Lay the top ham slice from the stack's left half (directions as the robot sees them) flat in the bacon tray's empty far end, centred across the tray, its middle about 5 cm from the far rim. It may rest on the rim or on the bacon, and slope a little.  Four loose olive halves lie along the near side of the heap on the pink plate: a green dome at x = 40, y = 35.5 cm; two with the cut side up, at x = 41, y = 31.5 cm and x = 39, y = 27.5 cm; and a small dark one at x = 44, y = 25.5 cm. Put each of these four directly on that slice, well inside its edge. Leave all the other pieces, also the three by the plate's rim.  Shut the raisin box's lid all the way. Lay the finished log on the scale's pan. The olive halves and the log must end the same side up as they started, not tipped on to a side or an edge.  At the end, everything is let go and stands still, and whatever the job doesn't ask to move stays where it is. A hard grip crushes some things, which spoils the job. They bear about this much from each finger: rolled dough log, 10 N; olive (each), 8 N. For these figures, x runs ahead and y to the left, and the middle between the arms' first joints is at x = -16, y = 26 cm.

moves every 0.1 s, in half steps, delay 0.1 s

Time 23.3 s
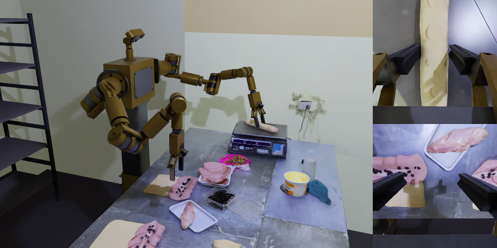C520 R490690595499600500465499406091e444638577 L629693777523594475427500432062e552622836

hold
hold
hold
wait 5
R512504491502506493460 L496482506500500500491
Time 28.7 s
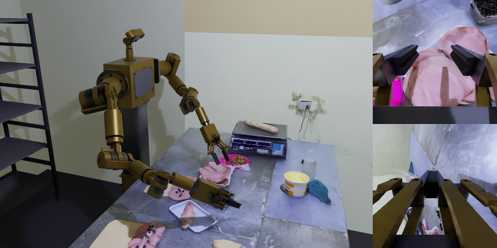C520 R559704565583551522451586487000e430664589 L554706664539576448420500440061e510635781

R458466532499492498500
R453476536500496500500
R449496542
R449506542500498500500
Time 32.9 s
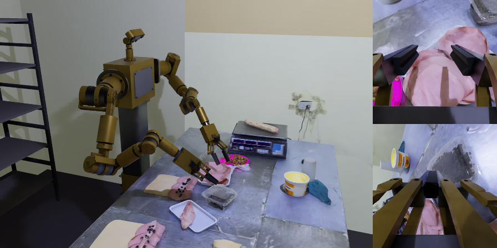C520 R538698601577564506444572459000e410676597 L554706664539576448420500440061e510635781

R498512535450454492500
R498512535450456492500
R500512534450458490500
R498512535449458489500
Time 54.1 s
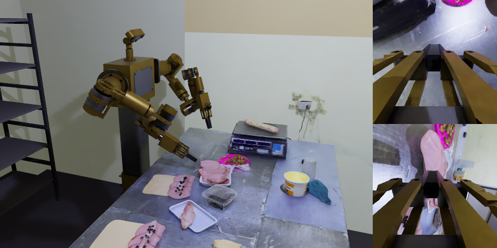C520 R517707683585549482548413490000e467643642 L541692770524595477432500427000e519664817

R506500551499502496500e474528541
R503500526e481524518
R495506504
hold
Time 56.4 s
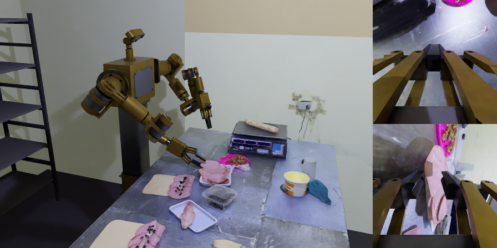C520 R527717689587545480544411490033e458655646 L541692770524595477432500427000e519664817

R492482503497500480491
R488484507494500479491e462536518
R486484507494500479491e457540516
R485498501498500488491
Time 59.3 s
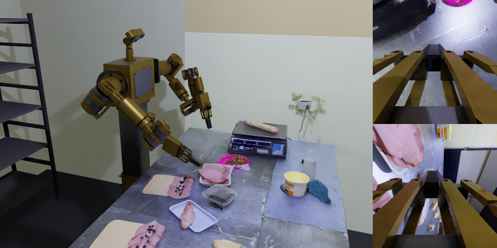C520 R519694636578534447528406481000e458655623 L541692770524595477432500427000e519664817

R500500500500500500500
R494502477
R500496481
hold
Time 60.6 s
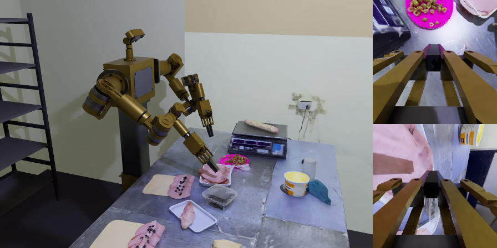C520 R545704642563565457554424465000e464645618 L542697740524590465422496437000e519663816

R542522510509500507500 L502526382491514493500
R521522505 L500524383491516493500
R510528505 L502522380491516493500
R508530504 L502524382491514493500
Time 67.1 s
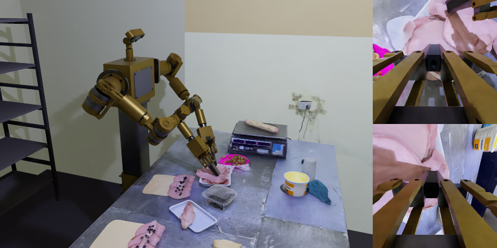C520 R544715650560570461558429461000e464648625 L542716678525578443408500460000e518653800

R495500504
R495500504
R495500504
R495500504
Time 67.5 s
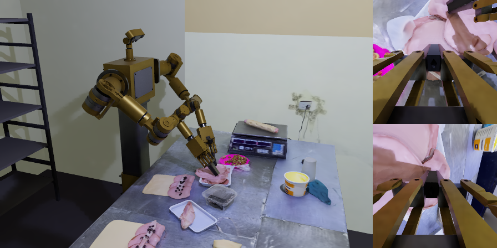C520 R544715651559570461558429461000e464648625 L542716678525578443408500460000e518653800

R495500504
R497502503
R497502503
hold
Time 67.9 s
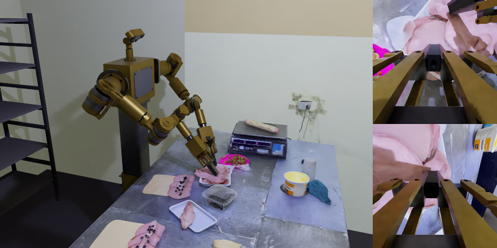C520 R543715651559570461558429461000e463648625 L542716678525578443408500460000e518653800

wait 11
R501488497 L500492500
R501474496 L500480500
R488480485500484500500 L519486495
R474492475500470500500 L538494488
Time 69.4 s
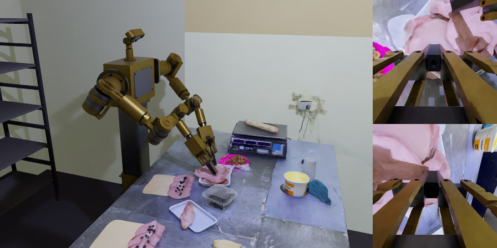C520 R541713652560571463560429462000e463647622 L543716679525579444408500460000e518652800

R460498453498462501500 L548496487e523472492
R453500447498456501500 L548496487e523468492
R457500445496464499500 L535500492
R463500450496472499500 L518506496
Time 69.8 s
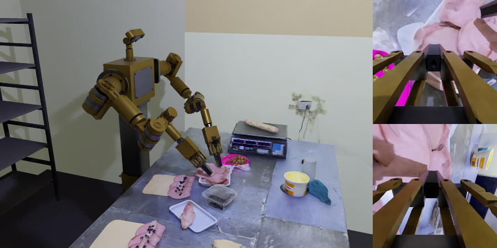C520 R533712647568571483568429481000e456644598 L551715676525579444409500460000e521647798

R464506464498486501500 L506510498
R462508467e489478470 L500512500
R476514487e503484490 L501510502
R494516496 L499504503
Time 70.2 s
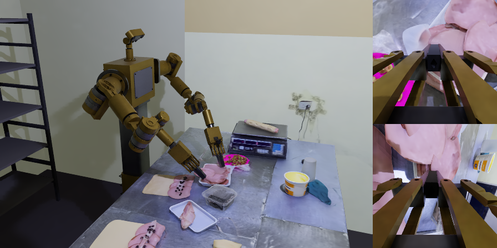C520 R525714641569571489570430488000e449639585 L554716676526578443409500459000e522647798

R497510499 Le510494505
Le510494505
L503502501
hold
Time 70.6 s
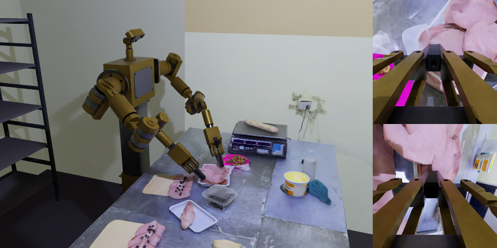C520 R525715640570571489570429488000e449639585 L552716675525578443408500460000e522646797

hold
R499502504
R499504509
R497504510
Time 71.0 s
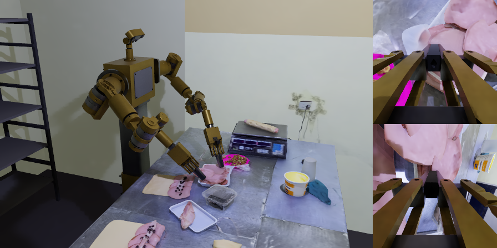C520 R525715641570571489570429488000e449639585 L552716675525578443408500460000e522646797

R496504508e513490508
R497504503e513488506
hold
hold
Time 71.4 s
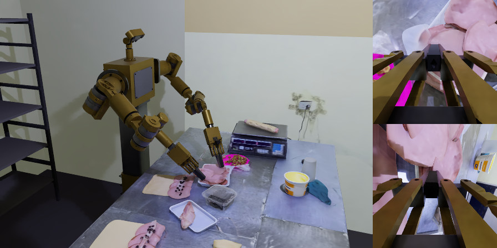C520 R525715642570570488569429488000e451638586 L552716675525578443408500460000e522646797

hold
R501498502
R499496503
hold
R501498504
R502500506e518482508
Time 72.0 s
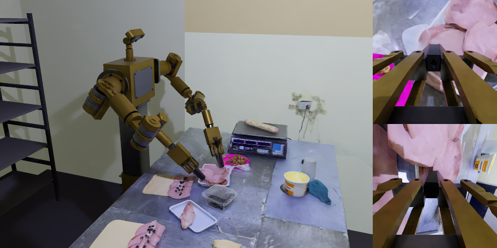C520 R524715642570571488570429488000e452637586 L552716675525578443408500460000e522646797

R502500506e522478509
R505494507
R500500500
R500500500
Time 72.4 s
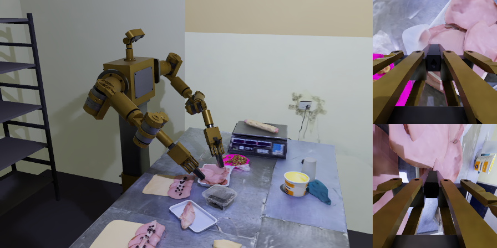C520 R524715643570571488570429488000e454635588 L553716675525578443408500460000e522646797

R500498500
hold
R501498508
R504498518
R504500524
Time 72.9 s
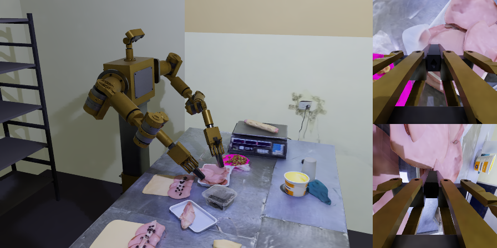C520 R524715643569571488570430488000e455635588 L553716675525578443408500460000e522646797

R504500524
R504500516e519486517
R503502514e521484516
R505498515
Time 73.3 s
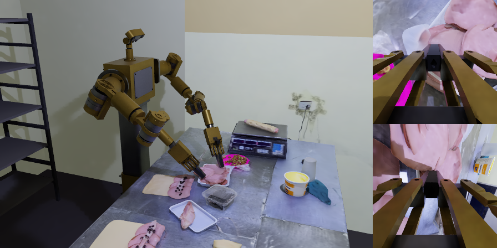C520 R525715647569571488570430488000e457635592 L553716675525578443408500460000e522646797

R504500516
R502500516
R501500515
R503502514e516488515
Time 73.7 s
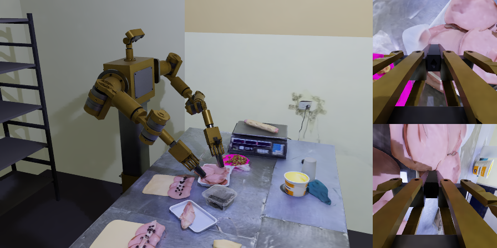C520 R526715650570571488570429489000e460635595 L553716675525578443408500460000e522646797

R502502512e516486515
R505496513
R502498512
R502498510
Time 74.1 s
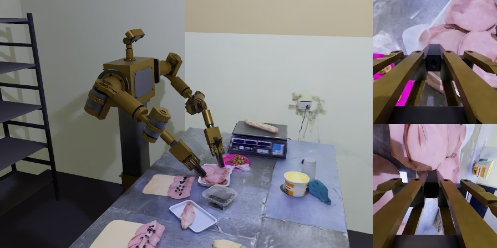C520 R526716651570571488570429488000e462633597 L553716675525578443408501460000e522646797

R502500510
R502500510e512488510
R501500508e512484510
R503496508
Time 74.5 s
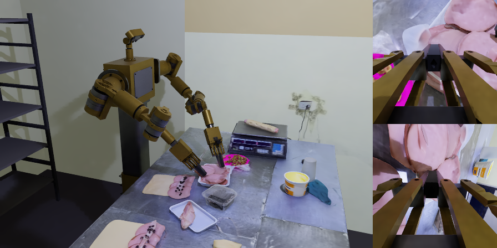C520 R527716653570571488570429488000e463632599 L553716675526578443408501460000e522646797

R502498506
R502500506
R502500506
R500500506
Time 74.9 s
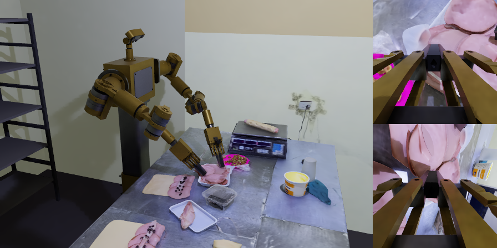C520 R527715654570571488570429488000e464631600 L553716675526578443408501460000e522646797

R500500506e510486511
R502498506e512484510
R505496507
R502498506
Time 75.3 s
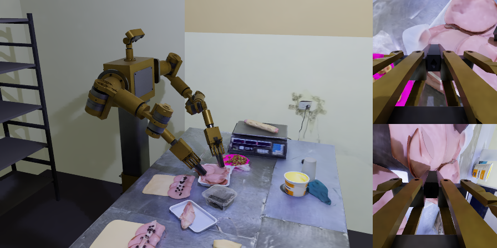C520 R527715655569571488570430488000e466630601 L553716675526578443408501460000e522646797

R501500508
R500500506
hold
Re506490504
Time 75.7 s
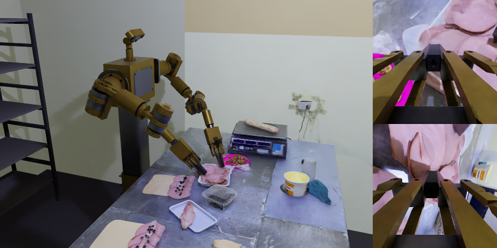C520 R527715656570571488570429488000e466630602 L553716675526578443408501460000e522646797

Re506490504
hold
hold
hold
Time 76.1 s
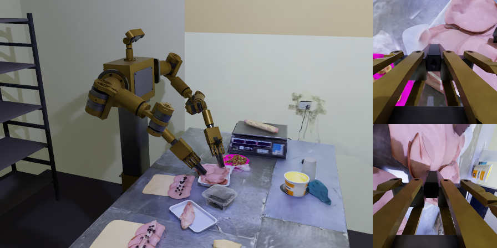C520 R527715656570571488570430488000e467629603 L553716675526578443408501460000e522646797

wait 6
R499484498
R499468496
R489468517498504490500
R477474536495508481500
R452490575496506476500
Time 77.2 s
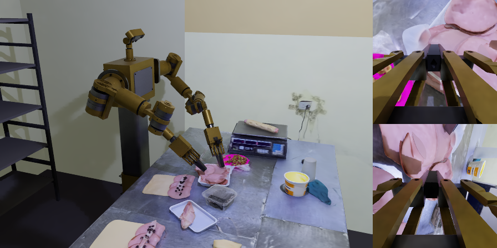C520 R526709656573566484565425487000e468630608 L553716675526578443408501460000e522646797

R442496593495506474500e499578656
R436506600495506474500e477582666
R440506600492506473500
R448512580495506481500
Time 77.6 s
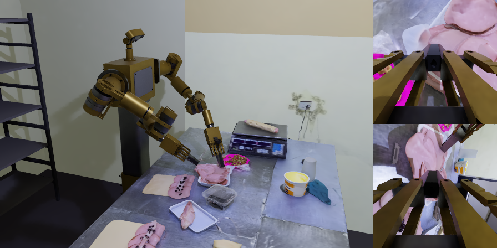C520 R516707671584548475546412487000e466645636 L553716675526578443408501460000e522646797

R458512562498504488500
R477508532
R491504512e486516503
Re492512490
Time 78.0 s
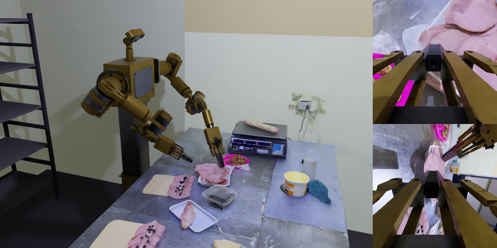C520 R510709681587541472539409488000e459653652 L553716675526578443408501460000e522646797

R497504497
hold
hold
hold
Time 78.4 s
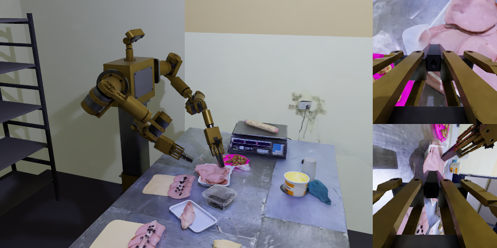C520 R510709681587541472539409487000e458654651 L553716675526578443408501460000e522646797

hold
R506514500500500500528
R511528500500498500528
R513532495500500500522
R515530495500500500505e483524483
R517522494e484522480
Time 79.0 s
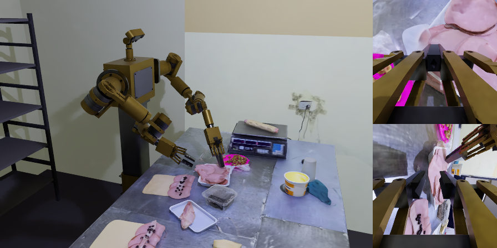C520 R512714682587541473539409488028e457656650 L553716675525578443408501460000e522646797

R517520488
R519514489
R520508491
R520506491
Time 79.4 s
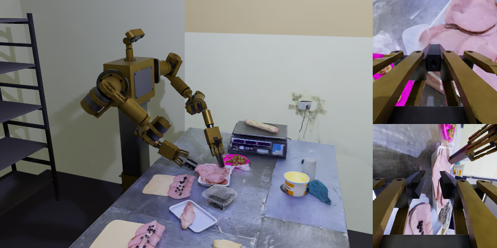C520 R516718681587541473539409488028e455658646 L553716675525578443408501460000e522646797

R520504491e492510484
R520502491e491512482
R517508488
R511504494
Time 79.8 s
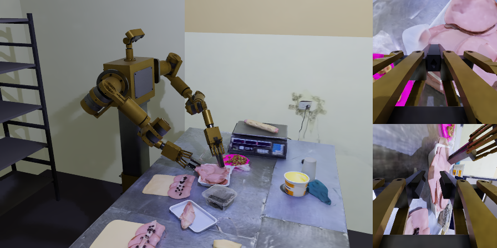C520 R521718679587541473539409488028e455659644 L553716675525578443408501460000e522646797

R505500496
hold
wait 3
R498496501499500498495
R497494499499500496495
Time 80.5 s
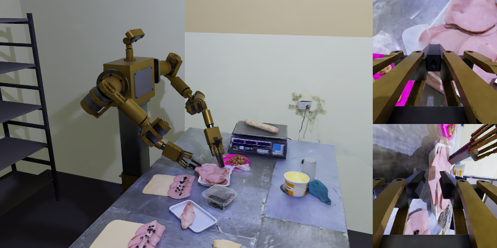C520 R521719679587541473539409487027e455659643 L553716675525578443408501460000e522646797

R496484501497500492491
R493474505495502487491
R491472505495500485491e478520514
R490474508497500486493e476522509
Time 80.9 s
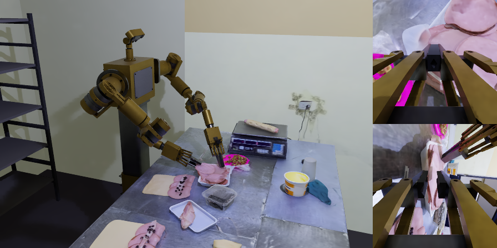C520 R521713678590532471531405490015e454660645 L553716675525578443408501460000e522646797

R490488502499500492494
R494494502499500496495
R498496501499500498495
hold
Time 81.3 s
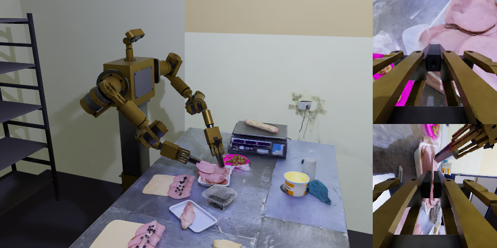C520 R520710679592527470525404492004e451662646 L553716675525578443408501460000e522646798

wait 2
R500482500500500500505 L499484503
R500464500 L498468505
R502456489500502500500 L498456507
R502454476500504500500 L499450509
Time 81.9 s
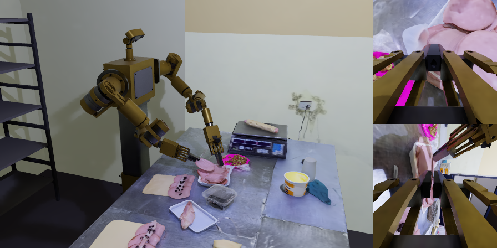C520 R519706678592527470526404492003e453661646 L552713677525579444408501460000e523645798

R502464442501510502500e511494464 L497450522
R502474416501516502500e506500451 L497452533
R500482400501520502500 L495456561
R500482400501518502500 L492458584e541510572
